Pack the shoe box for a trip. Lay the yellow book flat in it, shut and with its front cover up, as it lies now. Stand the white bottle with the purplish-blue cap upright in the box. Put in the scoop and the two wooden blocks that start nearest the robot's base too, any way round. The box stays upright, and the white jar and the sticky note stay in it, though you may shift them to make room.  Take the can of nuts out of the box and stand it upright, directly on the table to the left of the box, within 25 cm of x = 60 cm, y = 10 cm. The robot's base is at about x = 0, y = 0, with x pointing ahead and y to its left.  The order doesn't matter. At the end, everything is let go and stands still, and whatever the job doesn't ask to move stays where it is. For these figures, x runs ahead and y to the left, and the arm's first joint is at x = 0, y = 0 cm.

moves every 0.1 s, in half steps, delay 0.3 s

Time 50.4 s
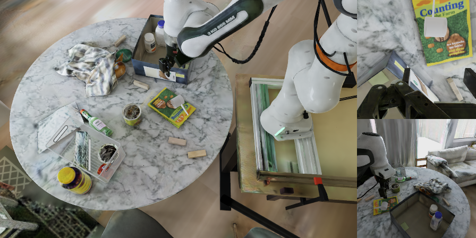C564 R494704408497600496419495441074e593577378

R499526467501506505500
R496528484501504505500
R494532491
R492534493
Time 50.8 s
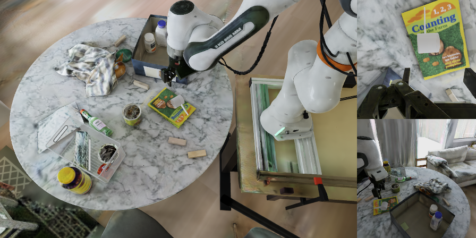C564 R497708398496600496415495447074e594576377

R488532493
R485530493
R484526492
R484524492
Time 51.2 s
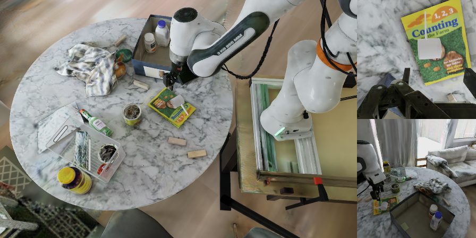C564 R498712397495600497415494448074e593576377

R484522492
R484522492
R484516495
R483510497
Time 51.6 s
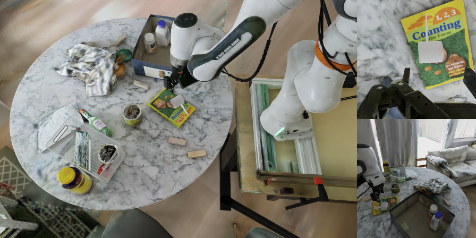C564 R498716396495600497415494448074e590577376

R482506499
R482504499
R482502499
R482504499
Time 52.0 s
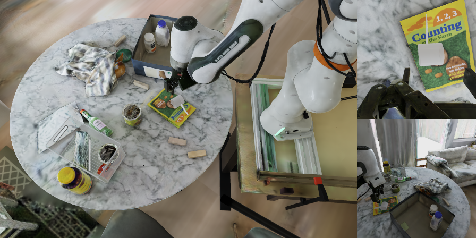C564 R499718395495600497415495448074e589577376

R487504499
R490502501
R491500504
R492498505
